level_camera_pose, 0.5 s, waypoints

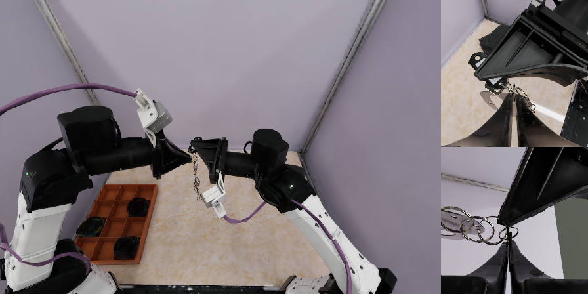R -59 333 331, -99 1 17, -5 -98 -22, 4. L -75 333 296, 87 21 44, 45 0 -89, 3. Camera 857, 1 71 70, 100 -2 0
R485583333401501517495402478004 L481583324587521544545500411003

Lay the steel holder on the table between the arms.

R485584334401502510496402479000 L481581324590507544544499410000
